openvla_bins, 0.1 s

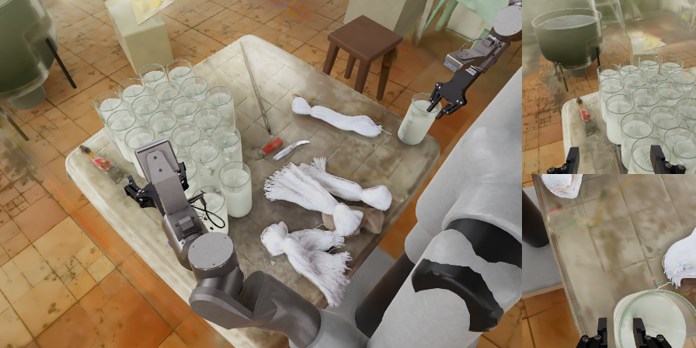R 480 -172 983, -42 71 57, -51 -70 49, 24. L -198 -2 657, -50 -52 69, 86 -41 32, 70. Camera 857, 0 -57 -82

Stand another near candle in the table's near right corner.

124 121 117 128 129 128 93 128 128 128 128 128 128 255
